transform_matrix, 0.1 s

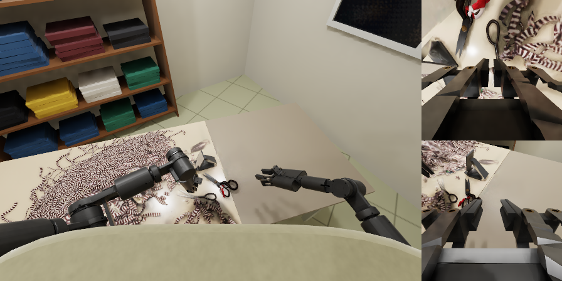R 544 -224 176, 53 49 -69, 67 -74 -1, 31. L 513 93 109, 12 -11 -99, -97 21 -14, 7. Base. Camera 120 0 944, 64 2 -77, 0 -100 -2
right matrix: 0.516 0.674 0.529 0.544 0.465 -0.739 0.487 -0.224 0.719 -0.006 -0.695 0.176; gripper: 0.031
left matrix: -0.221 -0.968 0.122 0.513 -0.972 0.207 -0.111 0.093 0.082 -0.143 -0.986 0.109; gripper: 0.007
base: 0.000 0.000 0.000

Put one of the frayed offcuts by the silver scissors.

right matrix: 0.516 0.673 0.530 0.544 0.464 -0.739 0.488 -0.224 0.720 -0.006 -0.693 0.176; gripper: 0.032
left matrix: -0.194 -0.968 0.158 0.529 -0.976 0.174 -0.133 0.093 0.101 -0.180 -0.978 0.117; gripper: 0.004
base: 0.000 0.000 0.001
